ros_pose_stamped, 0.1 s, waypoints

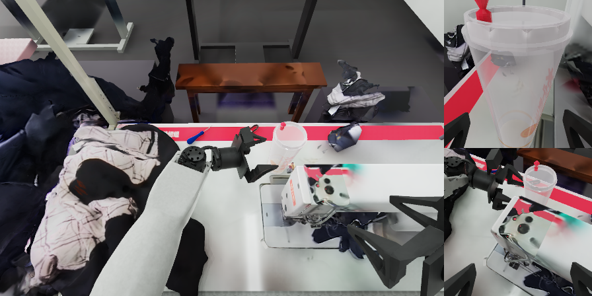R 384 -183 286, 67 39 -63, 50 -87 -1, 89. L 594 -64 106, 25 -95 -20, -97 -25 1, 88. Camera 305 46 621, 51 3 -86, 3 -100 -2
right_pose: {position: {x: 0.3841, y: -0.1831, z: 0.2859}, orientation: {x: -0.873, y: -0.229, z: -0.415, w: 0.117}}
right_gripper: {position: 0.0889}
left_pose: {position: {x: 0.5938, y: -0.0645, z: 0.1061}, orientation: {x: 0.614, y: -0.469, z: 0.499, w: 0.391}}
left_gripper: {position: 0.0885}

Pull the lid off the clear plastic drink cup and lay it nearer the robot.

right_pose: {position: {x: 0.3839, y: -0.1832, z: 0.2851}, orientation: {x: -0.873, y: -0.228, z: -0.415, w: 0.121}}
left_pose: {position: {x: 0.6005, y: -0.0779, z: 0.1048}, orientation: {x: 0.607, y: -0.476, z: 0.499, w: 0.395}}
left_gripper: {position: 0.0900}
